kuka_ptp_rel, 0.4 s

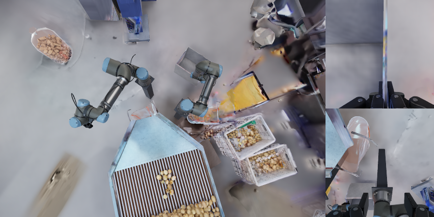R joints -78 -111 -50 -134 96 10, 513 -267 412, -42 0 -91, 2 -100 -1, 57. L joints 106 -168 -96 13 89 15, -651 230 -346, -34 -5 -94, -2 100 -5, 7. Camera 363 248 1761, -13 -9 -99, -59 81 0

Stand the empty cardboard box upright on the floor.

R: GRIP(57.4)
L: PTP_REL {A1 0.13, A2 -13.26, A3 3.41, A4 9.92, A5 0.15, A6 -0.35}
L: GRIP(0.2)
